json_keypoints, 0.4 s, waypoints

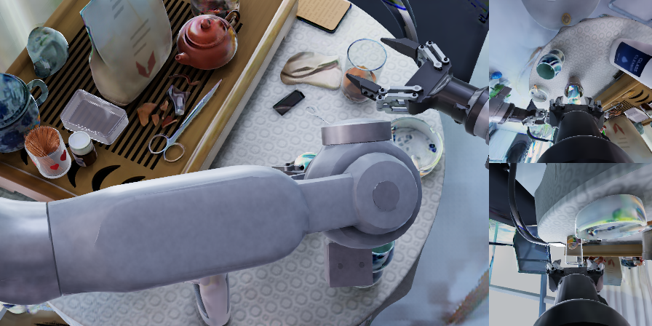R 557 -170 80, 85 48 -22, -49 87 0, 85. L 400 -13 99, 48 -13 -87, 26 97 0, 71. Camera 73 198 841, 44 -16 -88, -34 -94 1
{"right": {"points": [455.0, -227.5, 106.9, 582.6, -215.3, 80.2, 530.7, -124.0, 80.1]}, "left": {"points": [341.9, 2.4, 202.8, 411.5, 30.7, 98.9, 388.1, -57.0, 98.9]}}

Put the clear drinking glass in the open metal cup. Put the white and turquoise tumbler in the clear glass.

{"right": {"points": [457.0, -227.2, 106.4, 567.5, -184.6, 79.7, 549.2, -152.9, 79.8]}, "left": {"points": [343.5, 2.4, 202.6, 404.0, -3.6, 98.7, 398.8, -22.9, 98.7]}}
